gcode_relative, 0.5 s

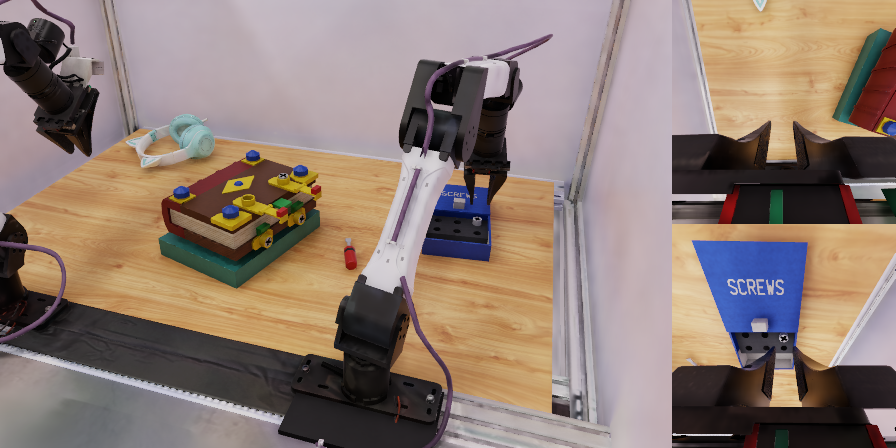R 477 -402 82, 27 2 -96, 13 -99 1, 27. L 263 324 181, 58 -1 -82, -1 -100 0, 35. Camera -556 -440 623, 81 26 -52, 30 -95 0

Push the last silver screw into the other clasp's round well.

T1 G91 G1 X-2.5 Y-0.8 Z-20.5 A0.6 B0.5 C-1.0 S26.5
T2 G91 G1 X0.0 Y0.0 Z0.0 A0.0 B0.0 C0.0 S35.6
